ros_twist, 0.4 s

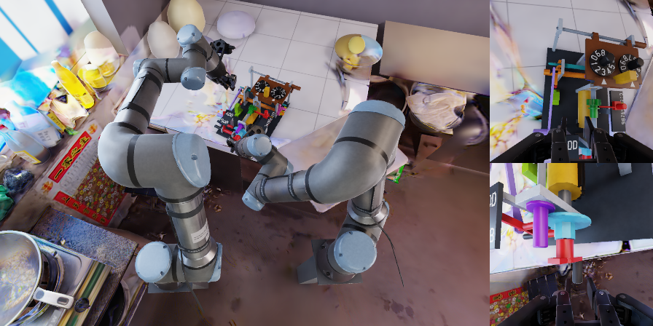R 477 55 62, 45 31 -84, -45 -73 -51, 26. L 677 64 240, 16 -36 -92, -50 -83 24, 27. Camera -122 18 1068, 47 0 -89, -4 -100 -2

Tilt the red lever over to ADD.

right_twist: {linear: {x: -0.015, y: -0.009, z: 0.025}, angular: {x: 0.00, y: 0.00, z: 0.00}}
right_gripper: {position: 0.026}
left_twist: {linear: {x: 0.000, y: 0.000, z: 0.000}, angular: {x: 0.00, y: 0.00, z: 0.00}}
left_gripper: {position: 0.027}
